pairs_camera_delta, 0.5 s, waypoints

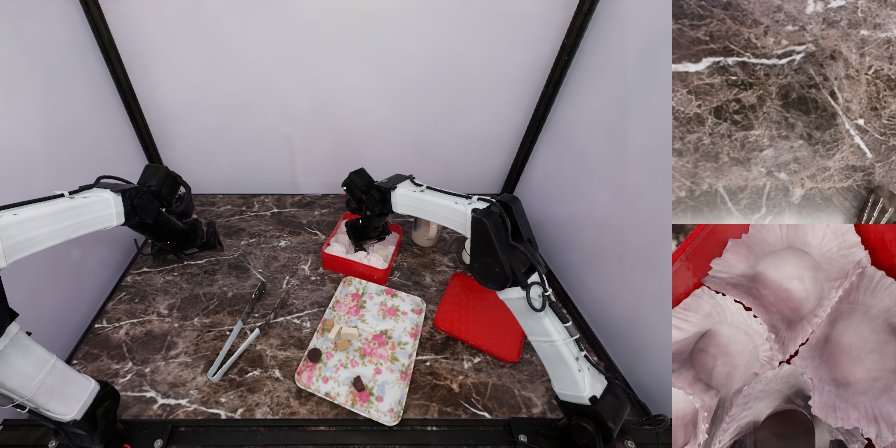R 67 49 876, -14 46 88, 93 -24 27, 37. L -313 67 741, 18 43 88, 96 -28 -6, 95. Camera 658, 0 -76 -65

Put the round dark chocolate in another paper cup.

R: position x=-31 y=+23 z=-112 rotation rx=+3.4 ry=-14.9 rz=-9.7 grip=-1 | L: position x=+0 y=+0 z=+0
